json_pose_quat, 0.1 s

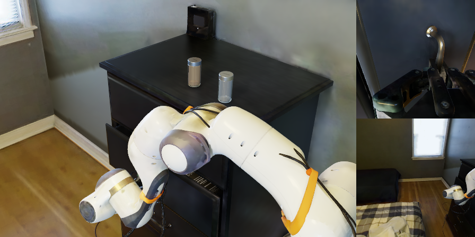R 692 -75 -344, 27 -90 -35, -1 36 -93, 9. Camera -290 695 678, 63 -58 -52, -68 -74 0
{"arm": {"position": [0.692, -0.075, -0.344], "rotation": [0.109, -0.082, 0.818, -0.559], "gripper": 0.009}}

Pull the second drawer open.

{"arm": {"position": [0.695, 0.000, -0.346], "rotation": [0.112, -0.079, 0.821, -0.554], "gripper": 0.000}}
